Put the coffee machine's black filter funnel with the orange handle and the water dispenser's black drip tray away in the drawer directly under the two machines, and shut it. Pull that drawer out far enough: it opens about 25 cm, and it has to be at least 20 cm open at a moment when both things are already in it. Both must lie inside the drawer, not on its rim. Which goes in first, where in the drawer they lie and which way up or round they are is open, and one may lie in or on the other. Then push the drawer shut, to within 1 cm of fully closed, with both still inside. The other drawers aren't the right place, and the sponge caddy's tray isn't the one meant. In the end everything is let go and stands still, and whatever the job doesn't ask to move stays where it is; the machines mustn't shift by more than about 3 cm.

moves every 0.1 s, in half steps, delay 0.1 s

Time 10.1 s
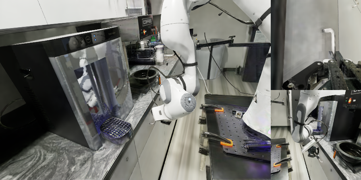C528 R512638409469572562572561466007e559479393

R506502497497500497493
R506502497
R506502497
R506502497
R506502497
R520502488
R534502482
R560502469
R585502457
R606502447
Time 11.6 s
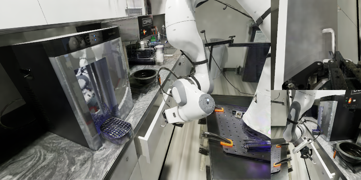C528 R529638401471573561574558466007e560476392

R573502465
R553502473499502504519
R535502484499502504519
R521502490500502506519
R507498498502504507509
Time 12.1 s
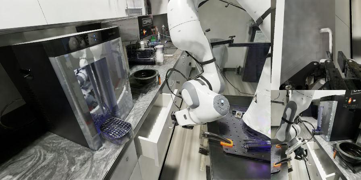C528 R538639396472574561575557465021e560477392

R500494503502504510500
R499494501502504510500
R499494501503502508500
R497494503503502506500
R497496503
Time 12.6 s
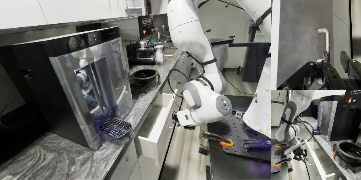C528 R539639396471574561573558464027e559477392

R496496502
R494498500
R511482491
R527466484
R534424479491496492474
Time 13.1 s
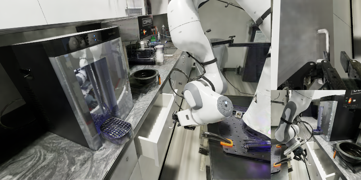C528 R540638396470573562572559464027e560475391

R538384475483494481474
R524346481477494475476e647314375
R507318496477492475486
R500348506487494485500
R469370518490492487500
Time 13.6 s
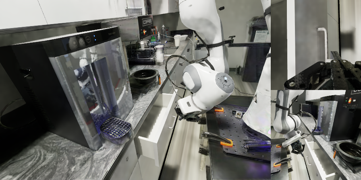C528 R543623390477583550579546459000e572458380

R444396524487492488500
R421432530486494489500
R406456540486494492500
R402478542487494493500
R427494530489496495500
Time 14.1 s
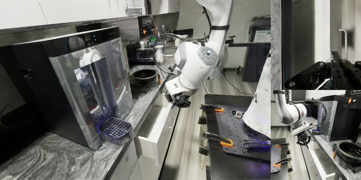C528 R532607395479586546582541460000e585447369

R426508526486496495500
R420520526484496493500
R413522527484496493500
R431546520484496493500
R452568509484496493500
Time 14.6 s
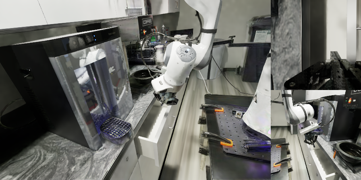C528 R520608400481588543583538459000e581450374

R472586501484496490500
R482594499487496490500
R497570494486494483500
R511546491485494478500
R517520488485496478500
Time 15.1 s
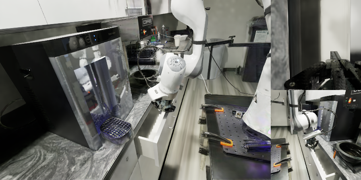C528 R520621400488592537586529457000e573459384

R515502487485496481500
R521498481485496481500
R528496477485496481500
R536496474483496481500
R543494469483498481500
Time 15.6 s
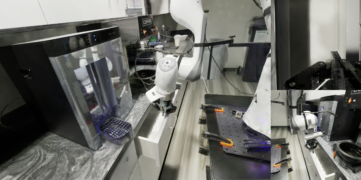C528 R523623398500595532589515456000e572460385

R561494459483498478500e515480481
R578492450482498475500
R592490444482498472500
R596490440484498473500
R580488449487496479500
